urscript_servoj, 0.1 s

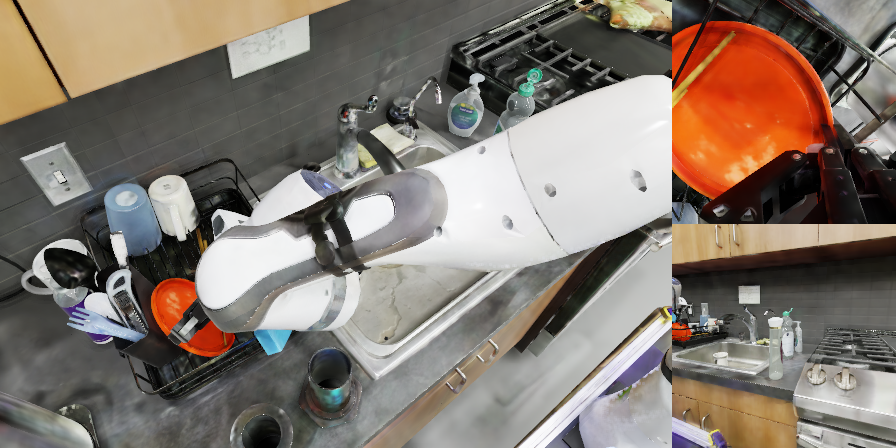R joints 42 20 6 -112 66 164 -43, 501 536 260, 22 64 -74, -55 70 45, 5. Camera 134 514 875, 51 -37 -78, -59 -81 0
servoj([0.7260, 0.3487, 0.1099, -1.9574, 1.1450, 2.8699, -0.7438])
rq_move(240)

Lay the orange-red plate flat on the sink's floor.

servoj([0.6769, 0.3120, 0.1564, -1.9748, 1.2926, 2.8625, -0.8839])
rq_move(254)
